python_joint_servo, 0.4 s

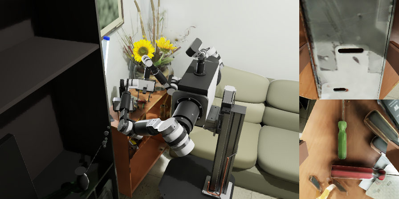R joints 144 -90 -106 -94 34 135 -71, 442 -200 62, 7 21 -98, 95 30 13, 74. L joints -140 -114 153 -66 -36 107 -2, 498 12 21, -1 0 -100, -94 -35 1, 69. Camera -254 1393 1252, 31 -77 -56, -93 -37 0
right.servo_j([2.515, -1.579, -1.842, -1.632, 0.586, 2.352, -1.247])
right.gripper.move(0.074)
left.servo_j([-2.448, -1.993, 2.665, -1.145, -0.635, 1.865, -0.035])
left.gripper.move(0.069)

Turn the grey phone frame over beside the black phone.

right.servo_j([2.451, -1.528, -1.772, -1.743, 0.679, 2.278, -1.337])
left.servo_j([-2.449, -2.021, 2.616, -1.154, -0.628, 1.881, -0.183])
left.gripper.move(0.058)
